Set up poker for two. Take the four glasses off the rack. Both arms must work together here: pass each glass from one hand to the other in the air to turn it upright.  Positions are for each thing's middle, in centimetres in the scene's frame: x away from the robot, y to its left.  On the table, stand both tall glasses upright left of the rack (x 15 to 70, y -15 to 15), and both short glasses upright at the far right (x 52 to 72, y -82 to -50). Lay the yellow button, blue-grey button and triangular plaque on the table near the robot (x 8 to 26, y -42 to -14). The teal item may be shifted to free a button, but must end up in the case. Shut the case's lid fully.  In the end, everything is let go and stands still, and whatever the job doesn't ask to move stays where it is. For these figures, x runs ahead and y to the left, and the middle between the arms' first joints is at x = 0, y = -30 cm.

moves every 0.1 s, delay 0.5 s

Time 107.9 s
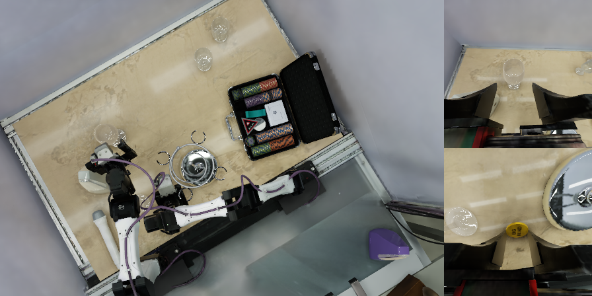C587 R453890224483585550594498535062 L404840270453535581585495552087

R500488500499500502500
R500477499499499505500
R509471483499491502500
R519472468500482497500
R532482450503471490500
R544494440505463484500
R555499442507460480510
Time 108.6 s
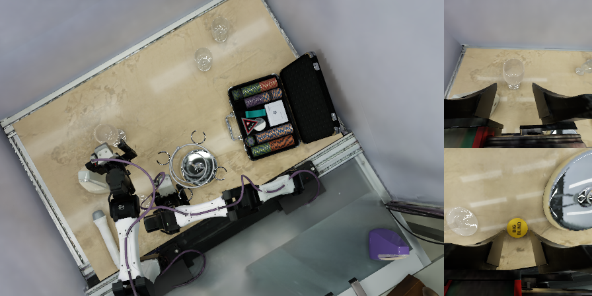C587 R453888224482585549594500535063 L404840270453535581585495552087

R559497448507458479510
R565481463505461482507
R570467475503463485500
R571455500498473491500
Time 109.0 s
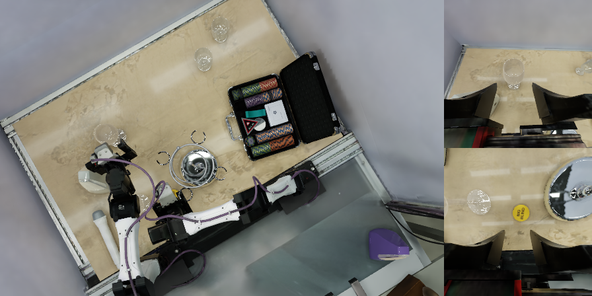C587 R458877211471585545584500554063 L404840270453535581585495552087

R567449519493483497500
R562455541489497502500
R558464551486506505500
R555479558483516508500
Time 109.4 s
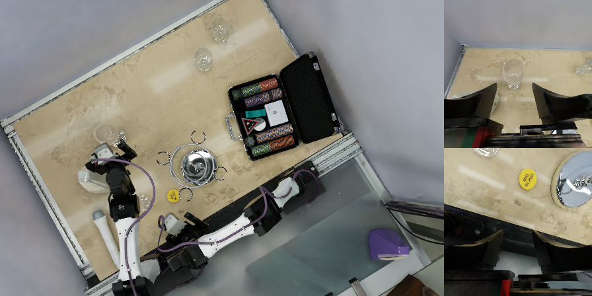C587 R476872196467586538555485582073 L404840270453535581585495552087

R554491560481522510500
R551507558479528511500
R546517556478532513500
R534531557482535510500
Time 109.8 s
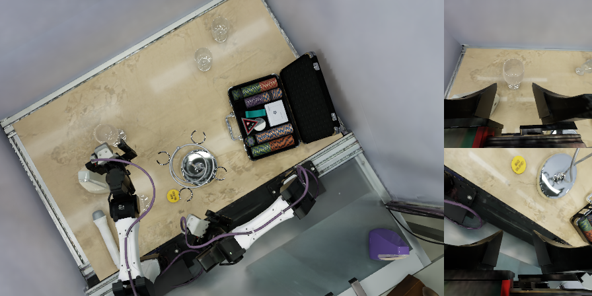C587 R496852206457587526545496589073 L404840270453535581585495552087

R523539558485535507500
R507540562492530498500
R497539565496523489500
R490534569497511482500
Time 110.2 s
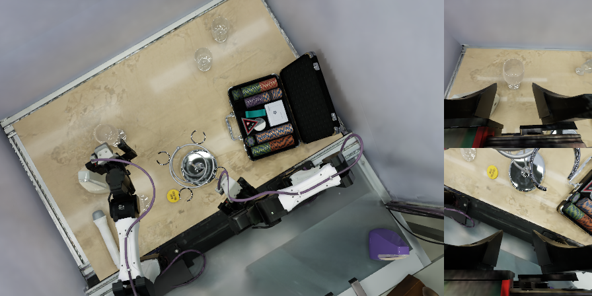C587 R516848229450583523565519573073 L404840270453535581585495552087

R488533573495502478500
R492533575492494478500
R492528577491490483500
R493523571491487490500
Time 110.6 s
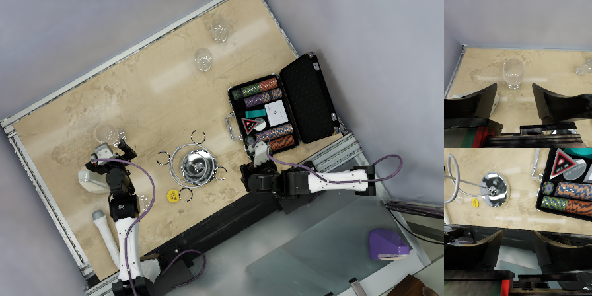C587 R526858253459584537589527536073 L404840270453535581585495552087

R496522564492487494500
R497520548493488497500
R497518536494489499500
R493512521496491502500
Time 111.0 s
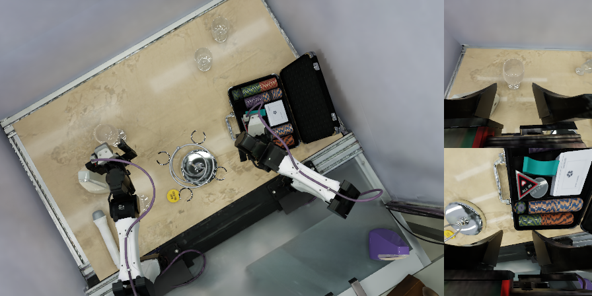C587 R529870276492595532597500524073 L404840270453535581585495552087

R490506514498494503500
R488504509498496504500
R489504507498497504500
R489505507498498504500
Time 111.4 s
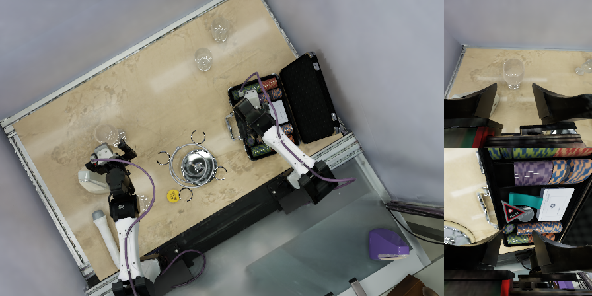C587 R531876291499597524595493530073 L404840270453535581585495552087

R490506506498499504500
R491505506498499503500
R494502504
R496500503
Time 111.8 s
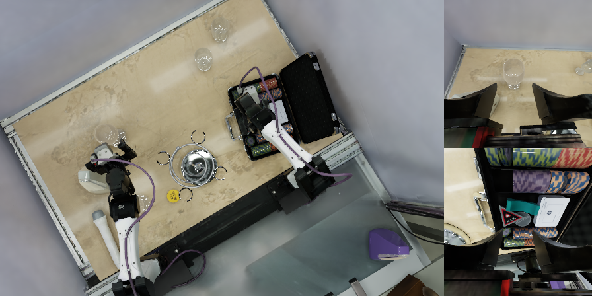C587 R532876293499597524594493534073 L404840270453535581585495552087

hold
hold
hold
hold
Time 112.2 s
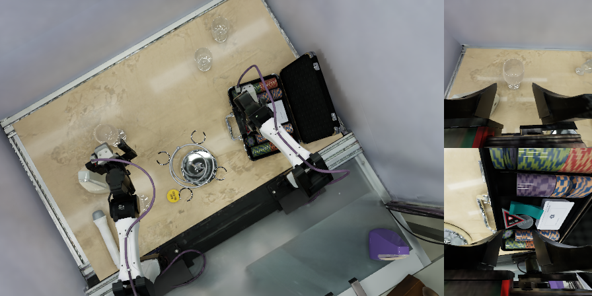C587 R529878295496598521593496536073 L404840270453535581585495552087

hold
hold
hold
hold
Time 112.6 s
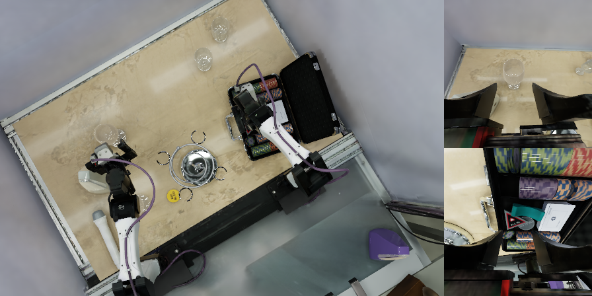C587 R529878295495598521593497536073 L404840270453535581585495552087

R502507499497502498500
R502513500495503496500
R502518500493504494500
R502519499492504494500
R502516499493504495500
R502514498494503495500
R502513498495503495500
R502513498495503495500
R502509498497503497500
R502504498498502498500
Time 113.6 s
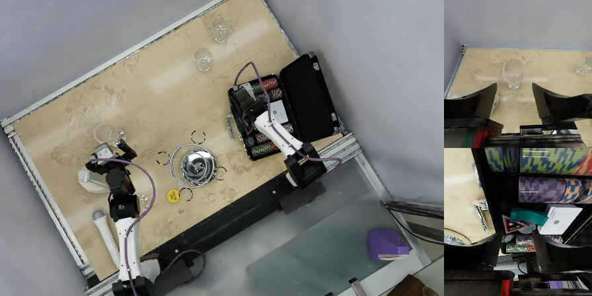C587 R529884295501599514593494535073 L404840270453535581585495552087

R502503497499502498500
R502503497499502498500
R502503497499502498500
R502503497499502498500
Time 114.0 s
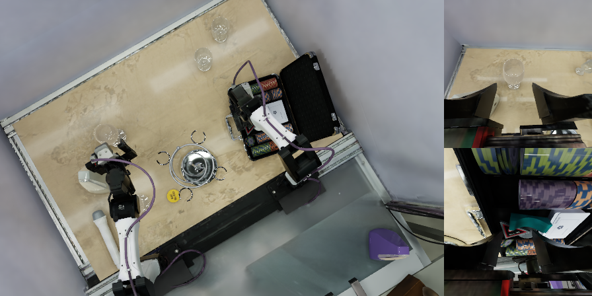C587 R529887296504600509593493535073 L404840270453535581585495552087

R502503497
R502503497
R502503497
R502503497
R502503497
R502502497
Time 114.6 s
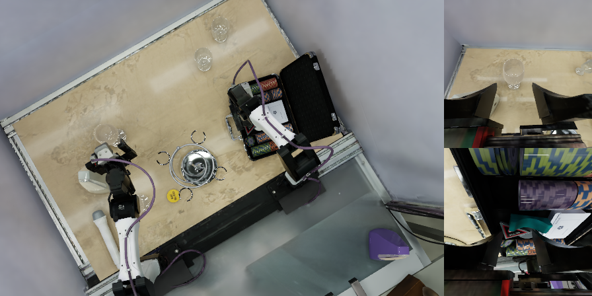C587 R529888296505599509594492534073 L404840270453535581585495552087

R503501496
R503501497
R503501497
R502501497499500499484
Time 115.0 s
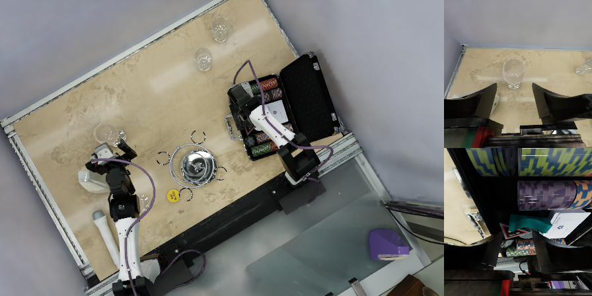C587 R529888296505599509594492533073 L404840270453535581585495552087

R502501496499500499484
R501501496499500500488
R501501496499500500494
R501501497499500500494
R501501497499500500494
R501501497499500500504
